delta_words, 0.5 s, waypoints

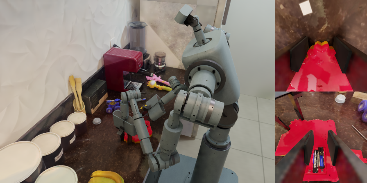R 5 873 968, -74 67 -9, -13 -1 99, 27. L -67 933 866, 1 100 0, -78 1 63, 48. Camera 948, 0 56 83, 100 0 0

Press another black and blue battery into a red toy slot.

R left 4 down 3 tipaway 0 close 1 L left 3 up 1 tipaway 0 close 45
